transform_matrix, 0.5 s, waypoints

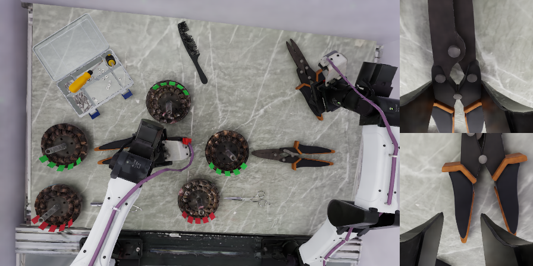R 530 -334 63, 29 19 -94, 54 -84 0, 46. L 347 194 39, 4 -17 -99, -98 -22 0, 55. Camera 477 96 804, -10 -8 -99, 5 -100 8
right matrix: 0.790 0.543 0.286 0.530 0.509 -0.840 0.187 -0.334 0.342 -0.002 -0.940 0.063; gripper: 0.046
left matrix: 0.215 -0.976 0.040 0.347 -0.961 -0.218 -0.168 0.194 0.172 -0.003 -0.985 0.039; gripper: 0.055

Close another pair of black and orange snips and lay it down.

right matrix: 0.790 0.543 0.285 0.530 0.510 -0.839 0.187 -0.334 0.341 -0.002 -0.940 0.063
left matrix: 0.590 -0.805 0.058 0.336 -0.794 -0.592 -0.138 0.199 0.146 0.035 -0.989 0.078; gripper: 0.013
